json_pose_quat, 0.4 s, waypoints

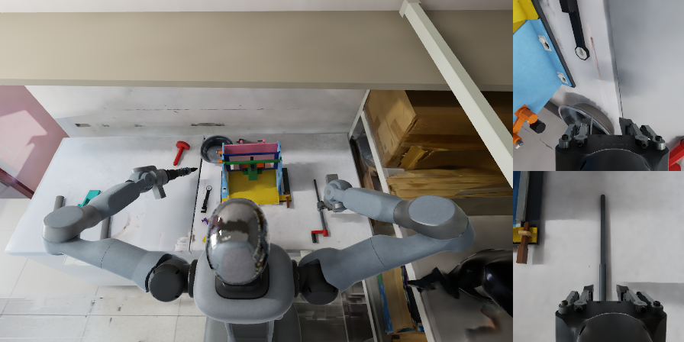R 363 -338 71, 24 -4 -97, 5 -100 6, 36. L 584 291 72, 62 -51 -60, 18 83 -53, 43. Camera -174 -43 1177, 56 1 -83, 1 -100 -1
{"right": {"position": [0.363, -0.338, 0.071], "rotation": [0.025, 0.992, 0.030, 0.121], "gripper": 0.036}, "left": {"position": [0.584, 0.291, 0.072], "rotation": [0.343, -0.011, 0.893, -0.291], "gripper": 0.043}}

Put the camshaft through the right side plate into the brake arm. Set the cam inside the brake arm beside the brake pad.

{"right": {"position": [0.362, -0.338, 0.071], "rotation": [0.024, 0.992, 0.029, 0.119]}, "left": {"position": [0.628, 0.329, 0.074], "rotation": [0.373, 0.030, 0.904, -0.206], "gripper": 0.044}}
